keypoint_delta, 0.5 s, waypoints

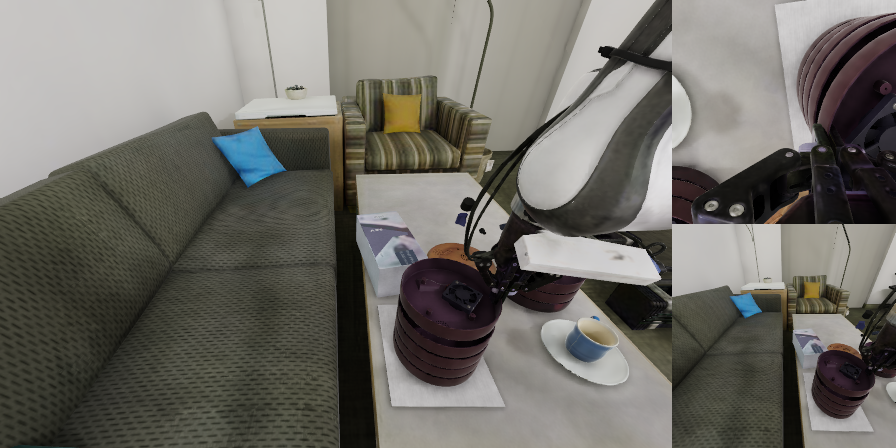R 271 375 320, -8 100 1, -98 -8 18, 4. Camera 547, -2 55 83, 100 3 0

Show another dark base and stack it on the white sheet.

R499497498497500501506500499
